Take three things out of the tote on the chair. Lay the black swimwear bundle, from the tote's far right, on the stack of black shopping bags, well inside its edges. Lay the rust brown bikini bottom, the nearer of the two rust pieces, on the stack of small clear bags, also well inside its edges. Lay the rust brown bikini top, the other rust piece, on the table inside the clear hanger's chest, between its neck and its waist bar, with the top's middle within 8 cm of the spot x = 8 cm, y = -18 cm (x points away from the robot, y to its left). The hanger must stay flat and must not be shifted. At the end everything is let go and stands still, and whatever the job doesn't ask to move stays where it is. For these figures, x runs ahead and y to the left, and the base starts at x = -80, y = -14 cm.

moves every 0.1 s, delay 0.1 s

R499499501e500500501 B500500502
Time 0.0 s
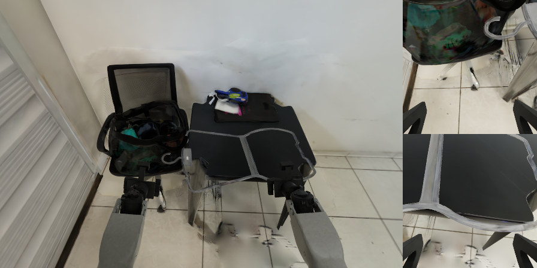C547 R584687361506562579599486503089e579654210 L443687358493564577599514497089e450654208 E500547

R498497503500499500500e502500503 L498498501
R494494507501498500500e504499506 L498498501
R489489512502497500500e506499509 L498498501
R486484516502496499500e509498513 L499499500
R484480519502495499500e512498516
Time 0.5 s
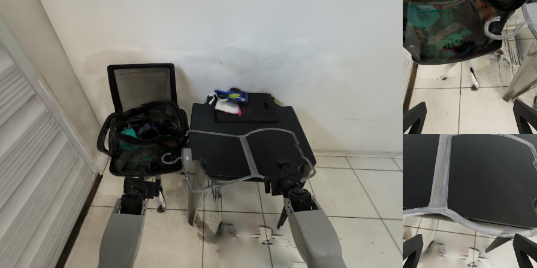C547 R580685363502561579599487507089e581654212 L443687358493564577599514497089e450654208 E500547

R482478520503493499500e514497519
R480475522504492498500e516496521
R477474522503492498500e518495523
R474472522503491498500e519494525
R475471521503491497500e520492527
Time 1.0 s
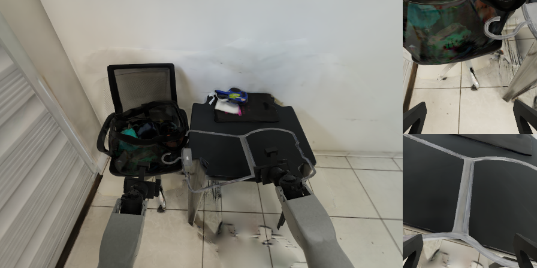C547 R566675372492558581597486520089e587652221 L443687358493564577599514497089e450654208 E500547

R475471520503491496500e522491527
R475473518503490496500e524489529
R475473516503490496500e525487529
R478474514502490495500e526485530
R480477512501490494500e526483530
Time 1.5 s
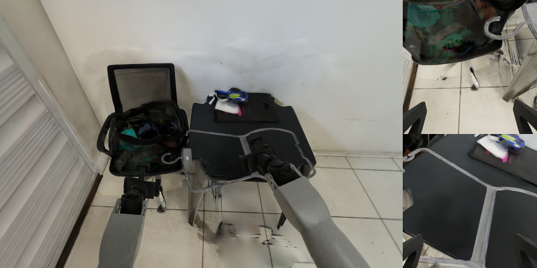C547 R550663379479555581591480537089e597648234 L443687358493564577599514497089e450654208 E500547

R482478511501490493500e527481530
R485481509501490493500e528479529
R489484507500491492500e528478528
R495488505500492492500e529476527
R498490503499492492500e529474525
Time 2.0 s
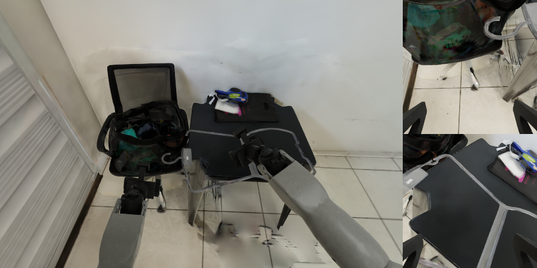C547 R538657380471559575580471553089e609639247 L443687358493564577599514497089e450654208 E500547

R503493502499493491500e529473524
R509495503499494490500e529472522
R513496502498495490500e528471520
R518498501497496490500e528470518
R522499501497496491500e528469516
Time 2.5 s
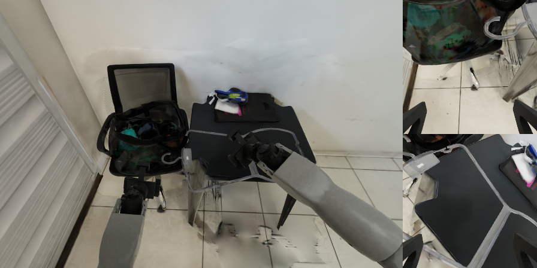C547 R537658378470567568567464565089e622627257 L443687358493564577599514497089e450654208 E500547

R526501500497497491500e527469513
R531502501497498491500e526469511
R533502500497499491500e525470509
R535501500497500491500e523471507
R537501499497501491500e522472505
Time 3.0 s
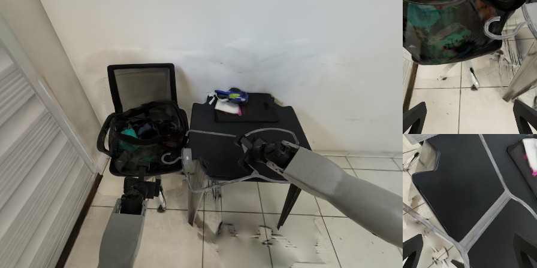C547 R547662374477576561557460572089e634613263 L443687358493564577599514497089e450654208 E500547

R536501499497501492500e520473504
R536501499497501493500e519474502
R536500499497502494500e518476501
R536499499497502494500e516478500
R534499499498502494500e514480499
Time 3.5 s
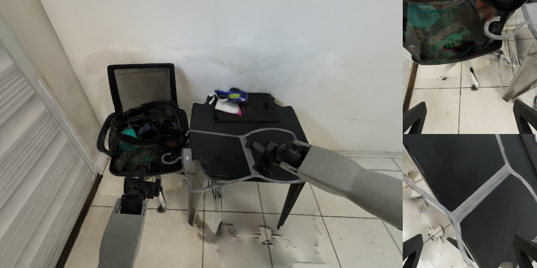C547 R562665371486583555552459575089e643602264 L443687358493564577599514497089e450654208 E500547

R530499498498502495500e512482499
R526499498498503496500e510485498
R523497500499502497500e509487498
R519497501499502497500e507489499
R515497501e505492499
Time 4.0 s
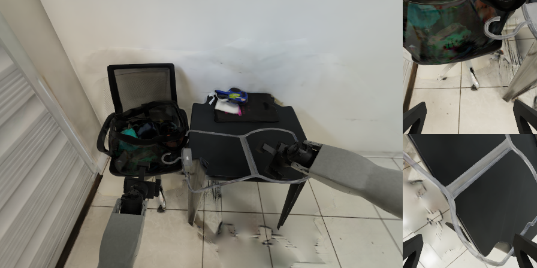C547 R573667368494586551551459576089e648595263 L443687358493564577599514497089e450654208 E500547

R509497502e503495499
R505497502e502497500
R503498502
R502498503
R503497503
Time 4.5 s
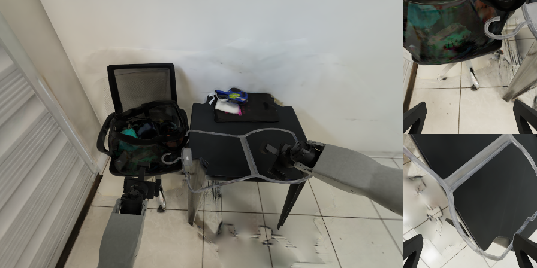C547 R576667368495587550552460576089e649593263 L443687358493564577599514497089e450654208 E500547

R503498503
R502498503
R502499502
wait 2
B505500504
B510500508
B515500512
B518500514
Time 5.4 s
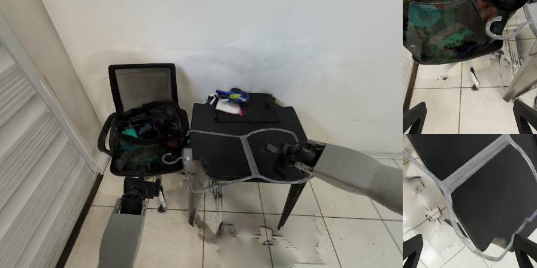C547 R576666369495586550551459575089e649593264 L442687358493564577599514498089e450654208 E500547

B520500515
B520500514
B520500514
B520500514
B520501514
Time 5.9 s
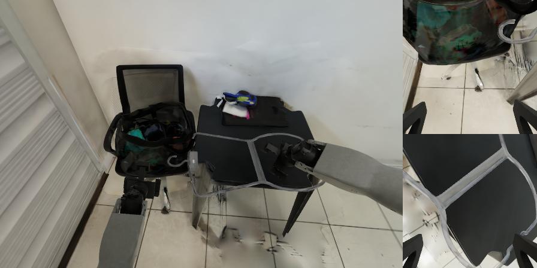C546 R576664373495586550551459576089e651591269 L443685361492564577599514499089e452652211 E500547

B520501515
B520501515
B520501514
B520501514
B520501514
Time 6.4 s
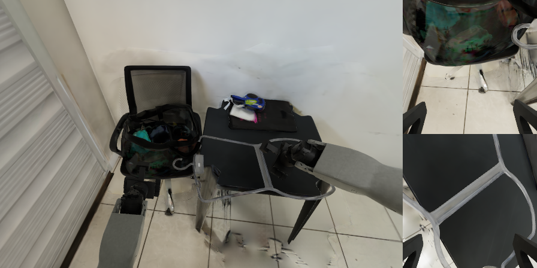C547 R577668371496586550552459575089e649594265 L443689361493564577599514497089e449656210 E500547

B520501514
B520501515
B520501514
B520502515
B520502514
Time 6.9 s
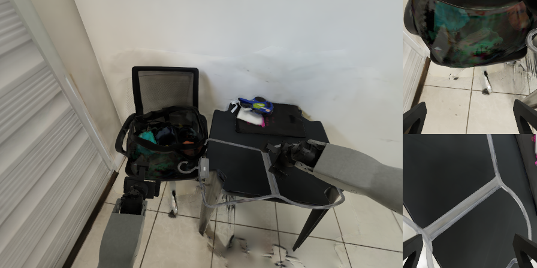C546 R577666369495586550551459575089e651593265 L444687358493564577599514498089e452654208 E500547

B520502515
B520501515
B520501514
B520501514
B520501514
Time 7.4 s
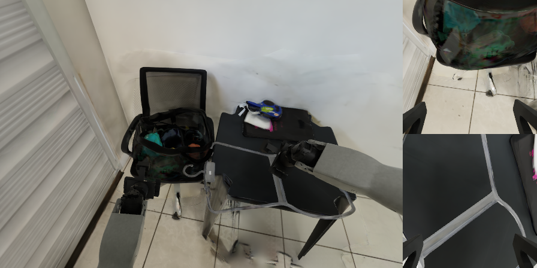C545 R578662372495586550552459575089e651588266 L445683362493564577599514497089e452650211 E500547

B521501514
B521501514
B521501514
B520501514
B520501515
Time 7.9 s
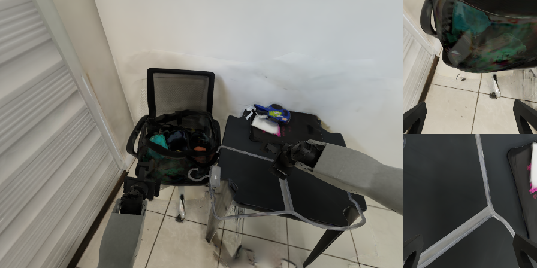C546 R579665370495586550551459575089e652591265 L445686359493564577599514498089e453653208 E500547

B520501515
B520501514
B520502514
B520502514
B520502514
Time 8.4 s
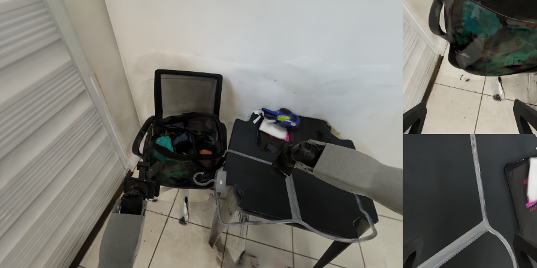C546 R577669369495586550551459575089e651596264 L444690358493564577599514498089e451657208 E500547

B520501515
B520501515
B520501514
B521501514
B521501514
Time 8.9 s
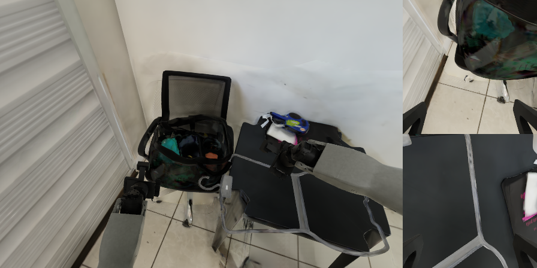C546 R579663370495586550552459575089e651590265 L445684360493564577599514497089e452651210 E500547

B521501514
B520501514
B520501515
B520501515
B520501515
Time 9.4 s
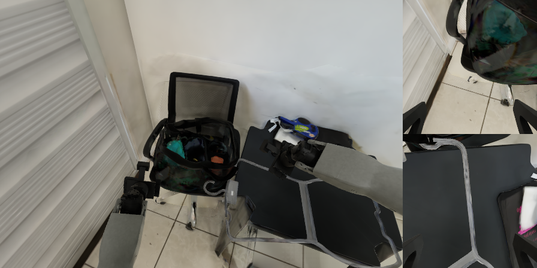C546 R578664372495586550551459575089e651590267 L444684361493564577599514498089e452652211 E500547

B520501514
B520501514
B520501514
B520501514
B521501514
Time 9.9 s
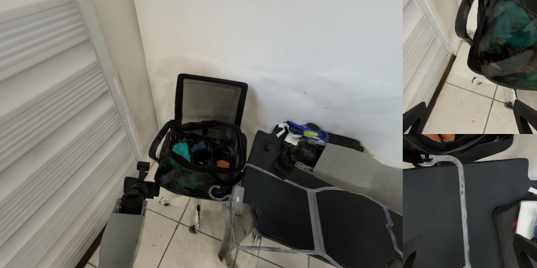C546 R579664373495586550551459576089e652590268 L445685362492564577599514498089e453652211 E500547

B521501514
B521501514
B521501514
B520501514
B520501514
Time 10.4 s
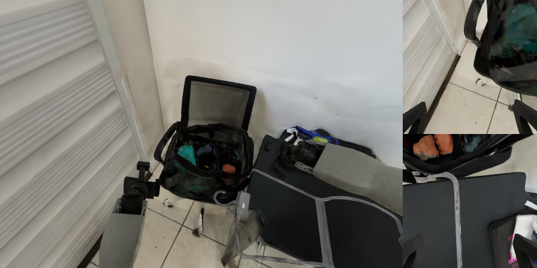C546 R578667370496586550552459575089e650593265 L444687361493564577599514497089e450654210 E500547

B520501514
B520501515
B520501515
B520501514
B520500514
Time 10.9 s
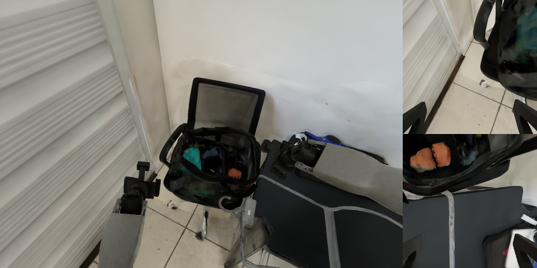C546 R578666370495586550551459575089e651593265 L444687360493564577599514498089e452654209 E500547

B521500514
B521500514
B521501515
B521501515
B520501514
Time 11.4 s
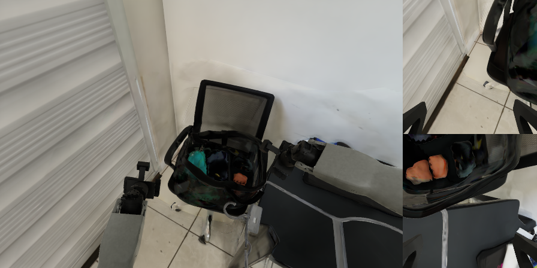C546 R579665371496586550552459575089e651591266 L445685362493564577599514497089e451653211 E500547

B520501514
B520501514
B520501514
B520501514
B521501514
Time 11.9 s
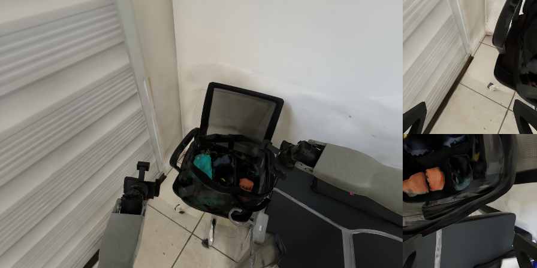C546 R579665371496586550552459575089e651591266 L445686362493564577599514497089e451653212 E500547

B521500514
B521500515
B521500514
B520501514
B520501514
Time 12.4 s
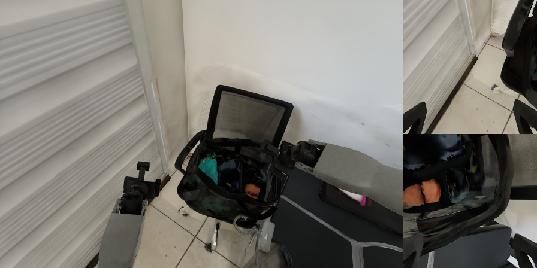C547 R578666371495586550551459575089e651592266 L444687360493564577599514498089e452654209 E500547

B520501515
B520501515
B520501514
B520501514
B521500514
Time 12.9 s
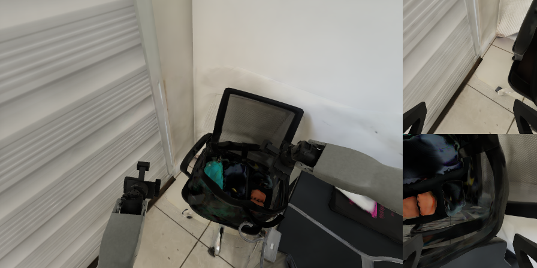C547 R581670373495586550551459575089e654596268 L447691362493564577599514498089e455658212 E500547

B521500514
B521500514
B521500514
B520501514
B515501510
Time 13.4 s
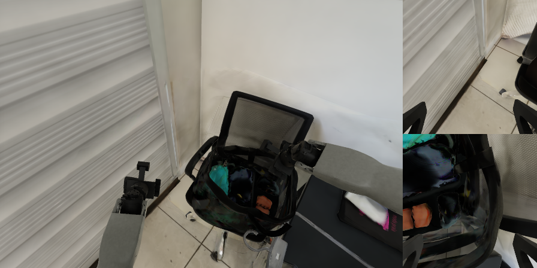C547 R579663370495586550551459576089e653590265 L445684359492564577599514498089e453651208 E500547

B510501506
B506500503
hold
hold
hold
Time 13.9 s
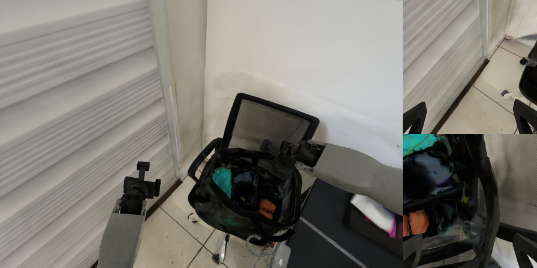C547 R574667370496586550552459575089e647593264 L440688360493564577599514497089e447655210 E496548

hold
E252553
E252553
E285522
E357499
E429499
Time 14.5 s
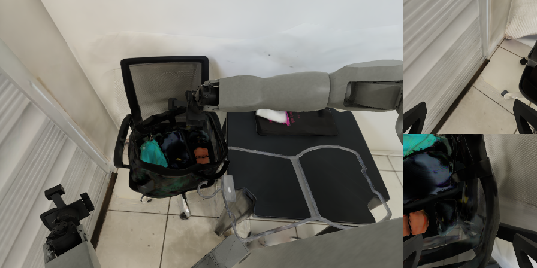C556 R490665383467586538499459591089e610591340 L387686297450564559582514555089e480653179 E463557

E481500
hold
hold
R502514501500500497500
R504529503500499495500
R503525502500499496500
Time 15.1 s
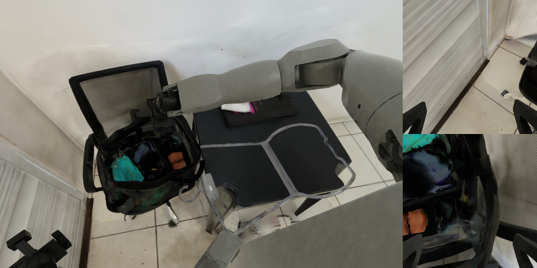C557 R456666370461587530476459588089e582589356 L376684260437564544566514574089e495651168 E451557

R501525498499499495500
R502530500500499494500e484500501
R502533504501499494500e481500502
R501533503500499494500
R499530505500500494500
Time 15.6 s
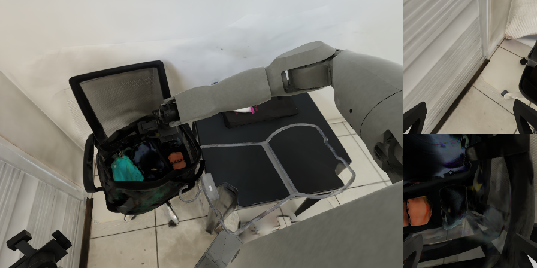C557 R461683371470591530470462587089e576591355 L376684260437564544566514574089e495651168 E451557

R500533504501499494500
R498523500500499496500
R501526499500499495500
R503528502500500494500
R501528503501500495500
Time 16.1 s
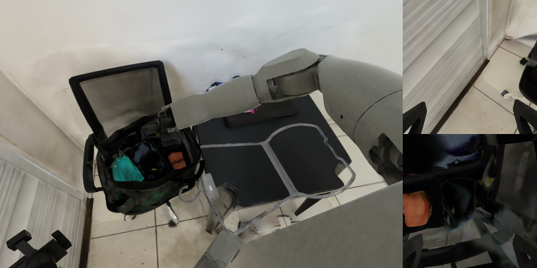C557 R461696374479593531467463587089e569595354 L376684260437564544566514574089e495651168 E451557

R501524498499499496500
R501520496499499496500
R501516499500500497500
R500513500500500498500
R501511498500499498500
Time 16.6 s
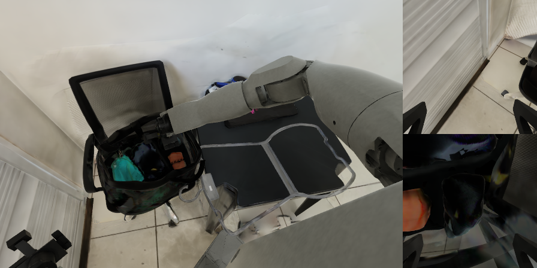C557 R462705375485594531465465587089e563598351 L376684260437564544566514574089e495651168 E451557

R501510497
R501509498500499498500
R501509498
R500509498499500498500e497509494
R499506498e498509494
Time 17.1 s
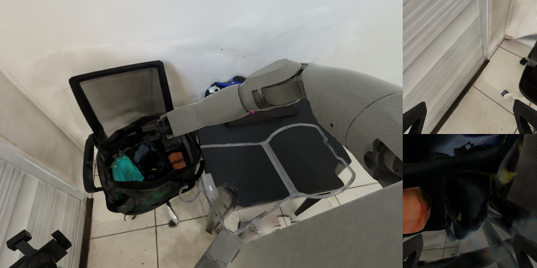C557 R463709376487594532463466586089e561600350 L376684260437564544566514574089e495651168 E451557

R501506496
R501504495
R501503497
R501502498
R500501498
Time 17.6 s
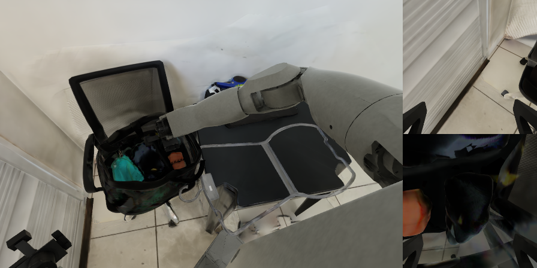C557 R463710375487594531463466586089e561602349 L376684260437564544566514574089e495651168 E451557

hold
R497510502500503500500
R494519505500505500500
R494528505500504500500
R494526503
R495520503
R497515505
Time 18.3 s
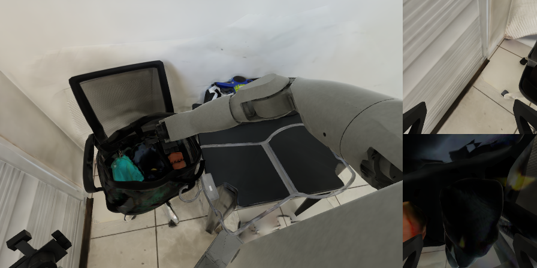C557 R461720378490594532467467588089e555608344 L376684260437564544566514574089e495651168 E451557

R498513506
R499512504
R499511502
R499507500
R499506501
